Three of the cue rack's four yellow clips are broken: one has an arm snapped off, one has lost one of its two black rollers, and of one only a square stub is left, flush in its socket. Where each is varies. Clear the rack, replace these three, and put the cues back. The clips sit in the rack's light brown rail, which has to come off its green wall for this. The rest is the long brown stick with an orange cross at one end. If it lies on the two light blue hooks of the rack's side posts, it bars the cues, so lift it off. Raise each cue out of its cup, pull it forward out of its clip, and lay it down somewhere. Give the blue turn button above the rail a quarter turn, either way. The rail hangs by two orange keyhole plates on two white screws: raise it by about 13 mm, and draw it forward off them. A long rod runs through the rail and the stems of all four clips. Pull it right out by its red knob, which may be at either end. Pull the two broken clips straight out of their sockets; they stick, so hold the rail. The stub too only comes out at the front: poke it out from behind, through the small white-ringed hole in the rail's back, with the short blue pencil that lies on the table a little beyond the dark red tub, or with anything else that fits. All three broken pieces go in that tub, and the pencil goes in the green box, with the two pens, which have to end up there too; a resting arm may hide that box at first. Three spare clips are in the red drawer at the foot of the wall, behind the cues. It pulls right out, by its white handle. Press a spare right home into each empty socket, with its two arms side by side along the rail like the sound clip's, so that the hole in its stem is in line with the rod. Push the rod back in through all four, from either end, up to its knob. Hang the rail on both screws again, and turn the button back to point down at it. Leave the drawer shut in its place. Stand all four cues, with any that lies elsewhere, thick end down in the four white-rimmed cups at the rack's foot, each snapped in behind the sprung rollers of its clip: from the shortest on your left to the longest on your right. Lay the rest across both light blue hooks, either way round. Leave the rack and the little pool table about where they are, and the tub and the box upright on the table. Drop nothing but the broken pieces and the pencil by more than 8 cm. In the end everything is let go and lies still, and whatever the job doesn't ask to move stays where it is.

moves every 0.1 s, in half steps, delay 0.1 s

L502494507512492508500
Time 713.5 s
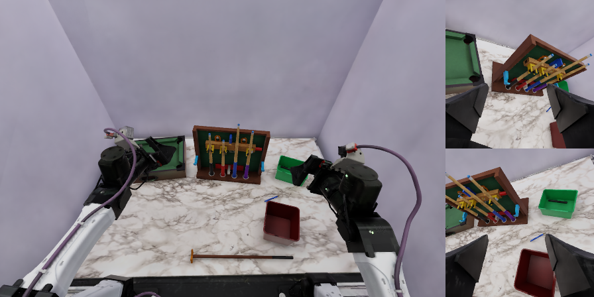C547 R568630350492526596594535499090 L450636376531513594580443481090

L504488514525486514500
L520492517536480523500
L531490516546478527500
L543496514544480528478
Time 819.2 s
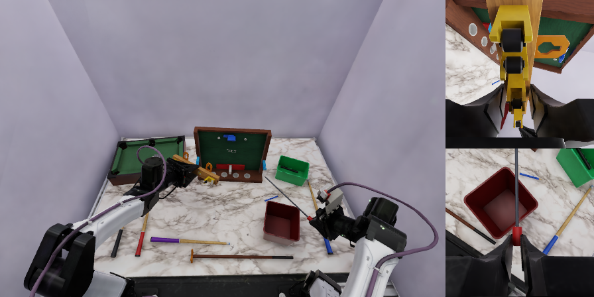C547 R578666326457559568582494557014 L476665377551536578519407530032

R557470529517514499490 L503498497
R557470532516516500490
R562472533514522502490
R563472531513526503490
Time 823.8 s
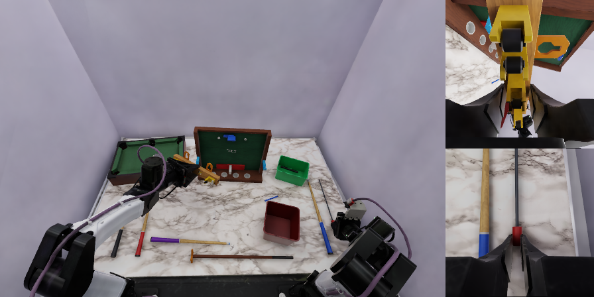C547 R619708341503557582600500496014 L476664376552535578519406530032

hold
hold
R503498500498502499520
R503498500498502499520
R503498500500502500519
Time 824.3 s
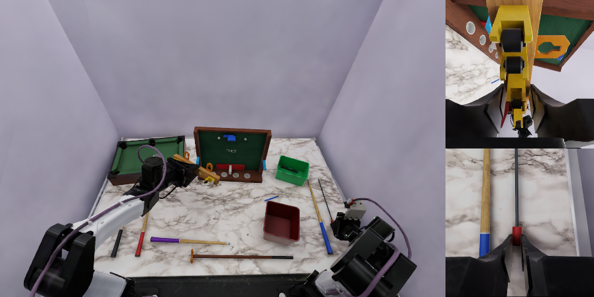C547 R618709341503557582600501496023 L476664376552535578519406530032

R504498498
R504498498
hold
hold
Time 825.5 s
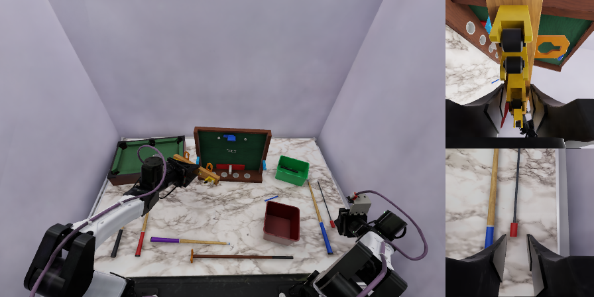C547 R618696339500560580599492506033 L476664376552535578519406530032

R443458522468460472500
R441458525468462469500
R439462524467466471500
R438466522465468470500
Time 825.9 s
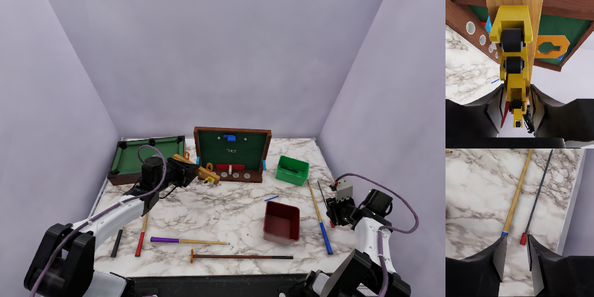C547 R608688345490569571593482531033 L476664376552535578519406530032

R464480508472480478500
R464490508470480476496
R460496510466480475500
R446492522466472472495
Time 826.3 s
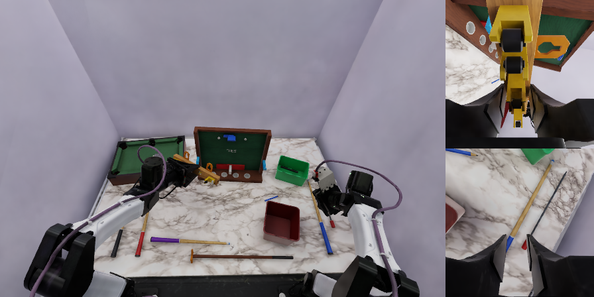C547 R598683350487578561585476548032 L476664376552535578519406530032

R434486533470466471500
R441494528470468471500
R446502522468468469500
R445510521468466469500
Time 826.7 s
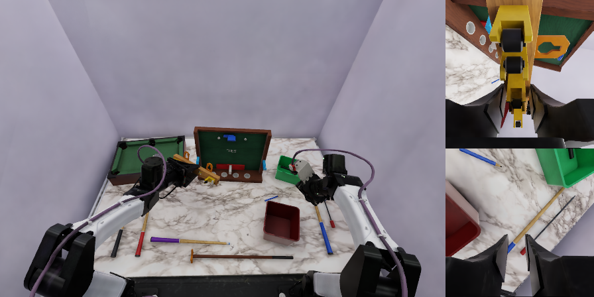C547 R586680356485587548570475567028 L476664376552535578519406530032

R445514521470464471500
R446520519473462471500
R447522520474460472500
R452530519473458473500
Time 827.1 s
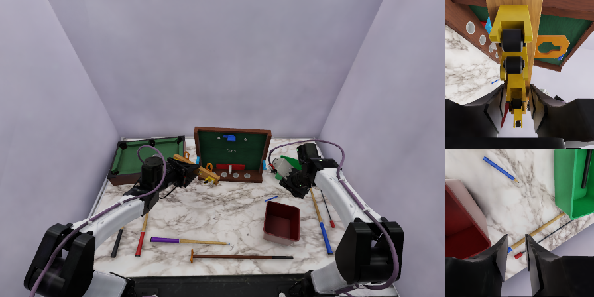C547 R574682361487593533552478583028 L476664376552535578519406530032

R454532519473456473500
R460538515474456475500
R463542512474454475500
R471544509476454476500
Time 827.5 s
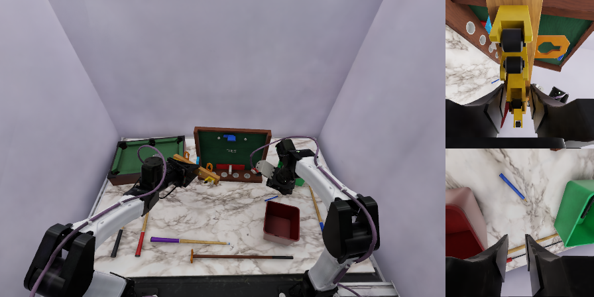C547 R565687365489598519530485594028 L476664376552535578519406530032

R478542507476454479500
R486542504477458480500
R492540501479460482500
R496536502483466483500
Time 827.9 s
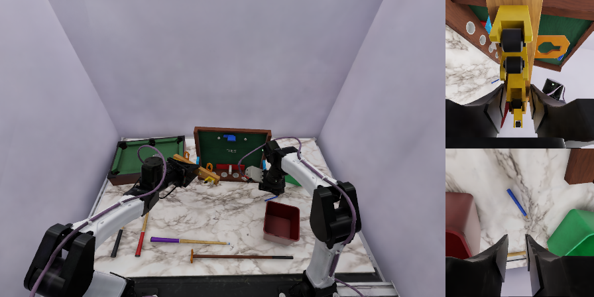C547 R559694368493599508509493599028 L476664376552535578519406530032

R497532503486474485500
R502522501489482488500
R505518504495490490500
R505516504498496493500
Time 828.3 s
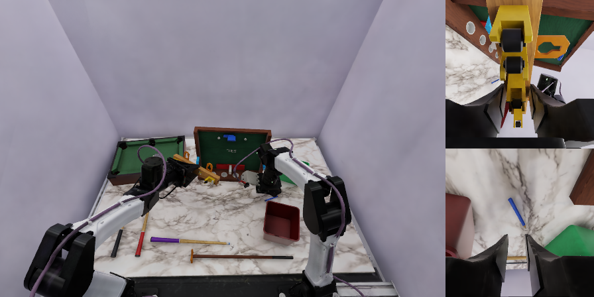C547 R558699369496600502498498600028 L476664376552535578519406530032

R502516504
R502516504500500494500
R504520498497500495500
R507524492495502493500
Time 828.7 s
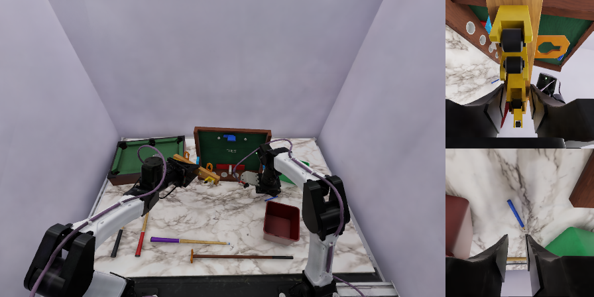C547 R557700369496600502497498600028 L476664376552535578519406530032

R508526488492502493500
R508526485492502493500
R509524484492502493500
R509522484492502493500
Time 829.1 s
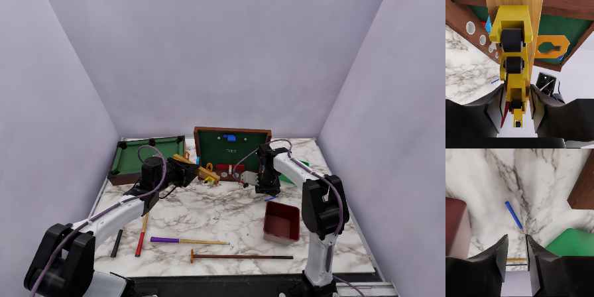C547 R557700370496600503497497600028 L476664376552535578519406530032

R509520484492502493500
R510520482492502493500
R510520482494502492500
R509518484492502493500
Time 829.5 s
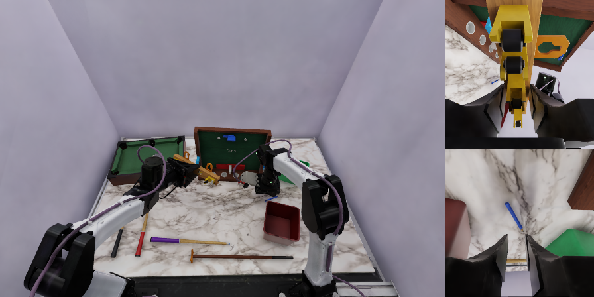C547 R557701370496600502498498600028 L476664376552535578519406530032

R505512491495500493500
R503504497
hold
hold
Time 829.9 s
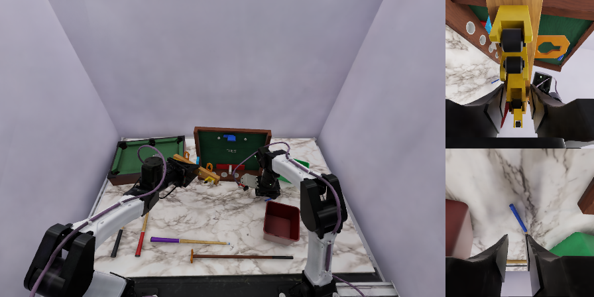C547 R558703368499600500498500600028 L476664376552535578519406530032

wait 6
R495512512506502502500
R491524522509502505500
R489530528512504505500
R490536520507502504500
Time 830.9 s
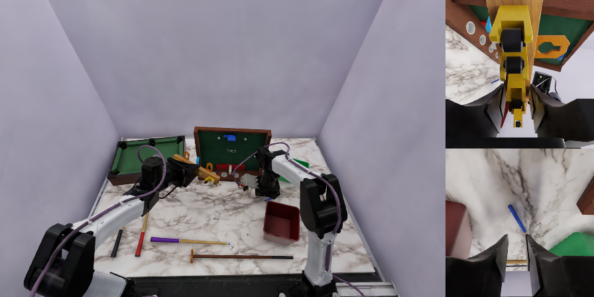C547 R558704369499600501498499600028 L476664376552535578519406530032

R494540513
R495540506
R496534502
R497526500497500500500
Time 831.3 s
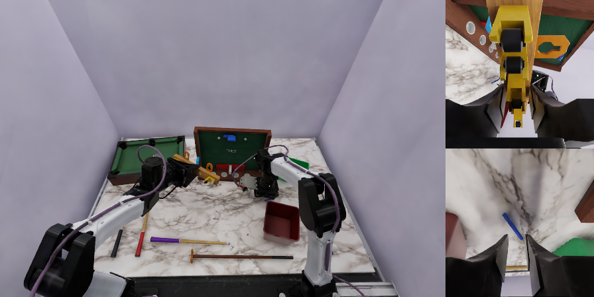C547 R558708370499600503499497600028 L476664376552535578519406530032

R498524496
R499524492493500499500
R501524487493500499500
R501522490494500500500
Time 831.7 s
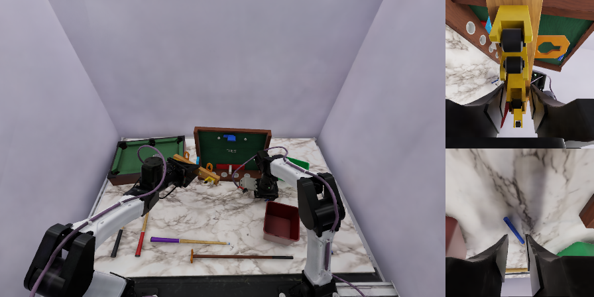C547 R558710370499600502499498600028 L476664376552535578519406530032

R498518493
R498516496
R498512499
R498512499
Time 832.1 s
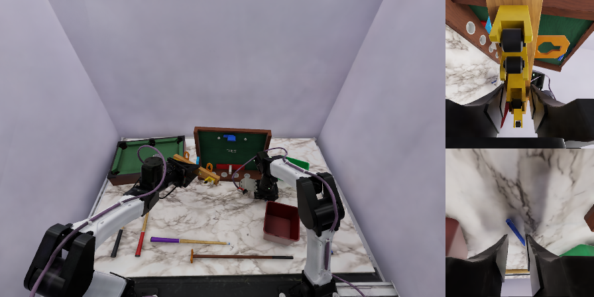C547 R558711369499600501499499600028 L476664376552535578519406530032

R498512499
R498512499
R498510499
R497506500
hold
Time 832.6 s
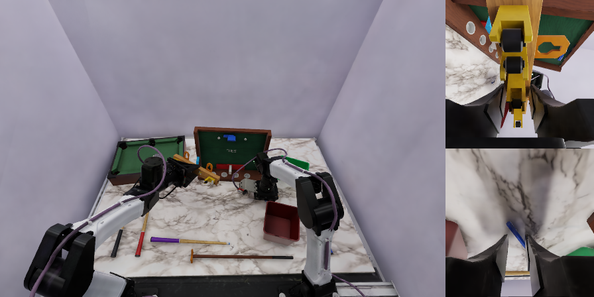C547 R558712369499600500499500600028 L476664376552535578519406530032

hold
R498502499500500500471
R498502499498500499471
R498502499498500499482
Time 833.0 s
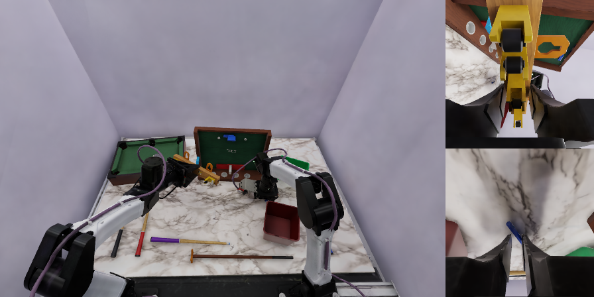C547 R558712369499600501499499600012 L476664376552535578519406530032

R500502494497500500495
R500502494497500500495
R498502496497500500495
R498502496
R500502494
R500502494
R498502496
R498502496
R498502496
R498502496
R498502496
R504478477489500498495
R511456457480500496495
